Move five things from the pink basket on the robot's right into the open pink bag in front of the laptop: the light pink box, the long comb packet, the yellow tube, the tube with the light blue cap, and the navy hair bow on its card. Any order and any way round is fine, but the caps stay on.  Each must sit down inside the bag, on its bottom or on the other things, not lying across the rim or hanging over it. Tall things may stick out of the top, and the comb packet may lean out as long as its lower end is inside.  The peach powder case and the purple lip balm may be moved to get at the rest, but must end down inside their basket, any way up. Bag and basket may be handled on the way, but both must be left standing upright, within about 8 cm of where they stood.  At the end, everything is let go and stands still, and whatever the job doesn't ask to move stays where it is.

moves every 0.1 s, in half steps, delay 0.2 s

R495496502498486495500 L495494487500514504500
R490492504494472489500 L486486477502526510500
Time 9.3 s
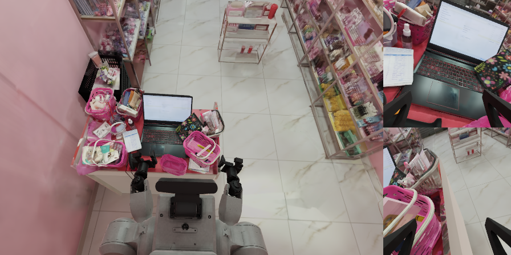C562 R564784351505537593594529484089e532790200 L438780359503533594595471507089e457790205

R494490504493466484500e650512497 L474486470503530514500e348494463
R497482507496466483500e661508504 L474488470500532515500e343486466
R490484504494460482495e665500510 L485484468501538513500e344476470
R487484505492454482495e671494521 L476480464502540516500e345468471
R486482507493452480500e678486530 L473482461501542518500e347458474
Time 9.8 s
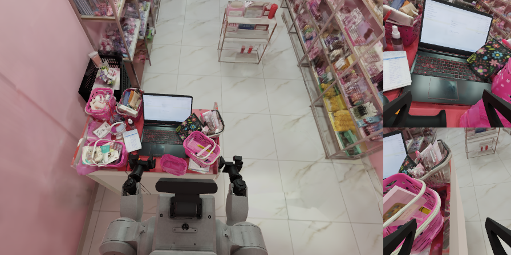C562 R562783352489541591598522502088e550791201 L436778354520533592596477487089e438789200

R486484507491452479500e683476539 L477480460502542516500e352452476
R487484505490450476500e690466548 L477480462504542517500e361446481
R487486505490448476500e695454557 L478480463504542517500e372444486
R484486507488446476496e700442565 L478484463502540516500e385444491
R486486507488444476500e705428576 L479488467501536513500e400446496
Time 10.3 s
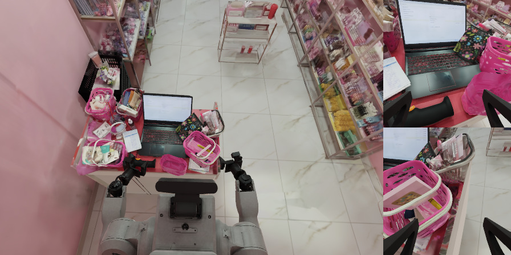C562 R559780353468547582595511530084e580788206 L431774344546535581589488455089e407779195

R487484505489440474500e708414588 L480490470501532513500
R487484505487438473500e709398597 L482488471501532513500
R487484505485436472500e709382608 L482488471502532512500
R489482506486434471500e706366620 L478488474502532512500e452470511
R491482505487432469495e701352631 L485494485501520507500e485496509
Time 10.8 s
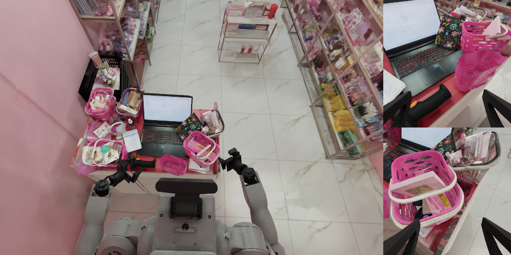C562 R555778354454553571586505551080e603781214 L428771336563540566573497432089e388769194

R493480506485430468495e694338638 L490496502
R493478506486428466500e682328646 L498496506
R498478506484426465500e666322653 L498496504
R501476507485426463500e648322656 L497498503e522520505
R508474508485426463500e626330656 L497496503e526524506
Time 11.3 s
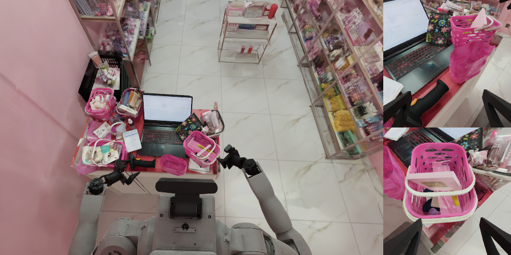C562 R550777354442562554568501573075e624768229 L426770333569543558565499424089e383766195

R513472510485428463495e602344652 L495496507
R516472509486426462495e581360650
R518474509486426462500e562376649
R518474509486422460500e544390650 Le521518502
R517472511484420459500e529404655 Le524520504
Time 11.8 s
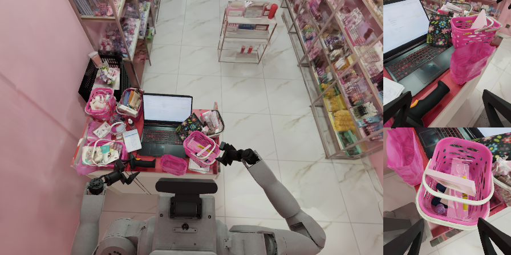C562 R545775354436571531542499591070e637754247 L426770334569542559565500424089e386769196

R517472511485416457500e516414660
R514472512483414456500e504424664
R514472514484410455500e493430670
R512472513483408452494e482432674
R511472515484404450494e473432681 Le520514504
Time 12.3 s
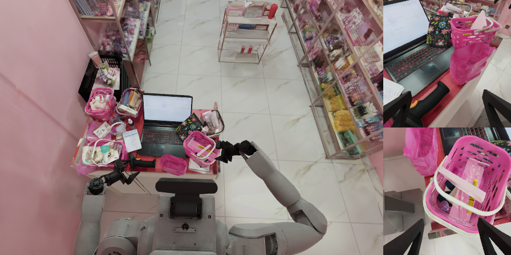C562 R543774355437576514521499598070e639749259 L426769334569542559565500424089e388771196

R506472518482402449500e464432686 Le520516504
R501472518483400447500e457428692
R499472519483398447500e450424696
R496474520482396445500e442420699
R492476525493400448492e449416682
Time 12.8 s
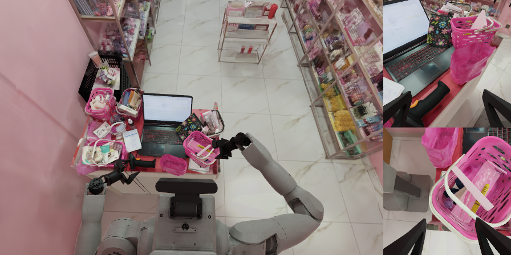C562 R541773355443582495495502600064e637745273 L426769334569542559565500424089e390772197

R487478527505406450492e454414663 Le514512502
R478484528523414455490e465416637 Le516512502
R470490531538424461494e477422609
R459500531547434470491e481434587
R454508528550444478494e486450566
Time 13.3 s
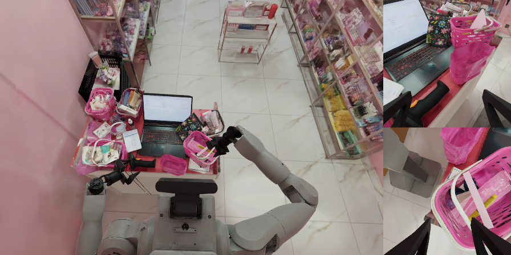C562 R537773355457588481467504594051e633740287 L426770333569542558564500424089e392773197

R450510522547456487500e488466545
R461500512530474495500e493478527
R474494505514490502493
R486500507512496503493 Le512510503
R488510504512496503500 Le514510502
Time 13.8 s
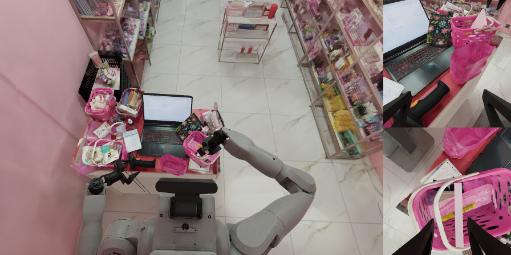C562 R527775359470595496440484579040e631734297 L426770334569542559565500424089e392774197

R486510497508496501500
R487512495506496500500
R487510499507496503500
R486508498507496503500
R491508496
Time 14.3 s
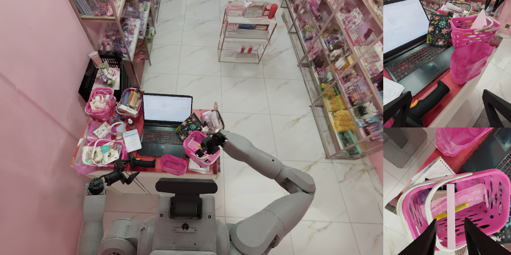C562 R525777361469595503439477576036e630734297 L426769334569542559565500424089e394775197

R493506495
hold
hold
hold
R503516503
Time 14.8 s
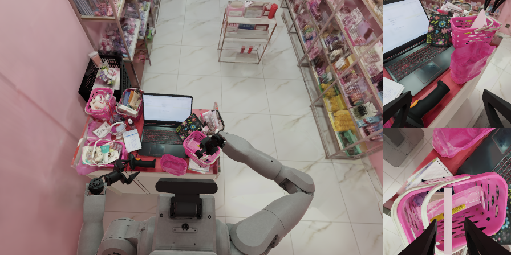C562 R523778360468595505438475575036e630735296 L426770334569542559565500424089e394775197

R505528509
R508532508498502499500
R507528509
R504514506
R502510505
R502512505
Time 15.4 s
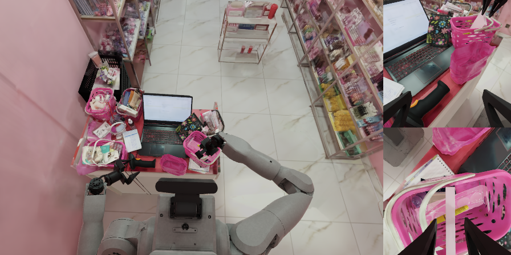C562 R524783362468595505439475575036e630737296 L426769334569542559565500424089e394775197

R501516507
R502518505
R501516507
R502512505
R501506503500500500464
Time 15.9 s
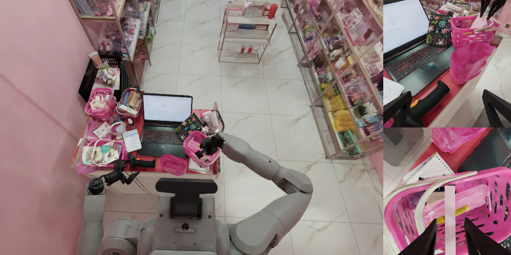C562 R524786363468595505439475575036e629738296 L426769334569542559565500424089e394775197

R500502500500500500465
R500502500500500500480
R500502500500500500494
R500500500500500500494
R500502500500500500494
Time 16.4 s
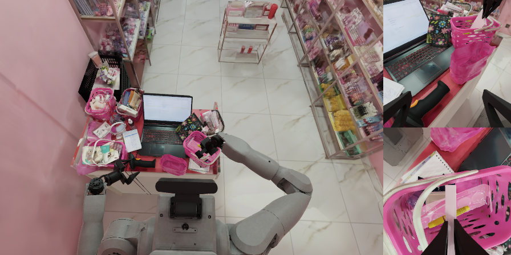C562 R524787364468595506439475575007e629737296 L426769334569542559565500424089e394775197

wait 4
R500470496
R500440494496500500494
R500410496489498500494
R497388507488498502494
R494388510483496499494
R486396507478494500494
R471422507481506503494
